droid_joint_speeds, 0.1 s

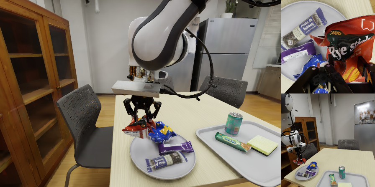R joints -3 35 25 -111 -24 141 71, 577 225 140, 0 0 -100, 58 81 0, 43. Camera 196 364 394, 90 -31 -32, -33 -95 0

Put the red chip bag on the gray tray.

[-0.03, -0.07, 0.03, -0.03, 0.03, -0.04, -0.02, 0.50]
